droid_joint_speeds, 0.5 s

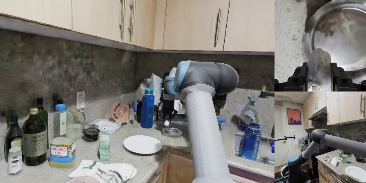R joints -234 -45 59 -104 -90 -5, 564 -554 95, 0 0 -100, -75 -66 0, 21. Camera 83 460 475, 58 -80 -17, -80 -60 6

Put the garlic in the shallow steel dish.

[-0.03, 0.05, -0.05, 0.01, 0.00, -0.03, 1.00]
